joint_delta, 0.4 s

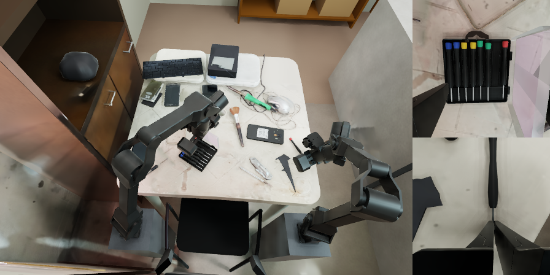R joints -17 89 43 -29 -15 -43, 290 -353 14, 32 18 -93, 47 -88 -1, 0. L joints -39 112 97 -72 -9 -96, 311 85 108, 13 9 -99, 84 -55 6, 86. Camera -116 45 866, 50 1 -87, 3 -100 0

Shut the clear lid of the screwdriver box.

R503503500499503498499 L495451419485505495501
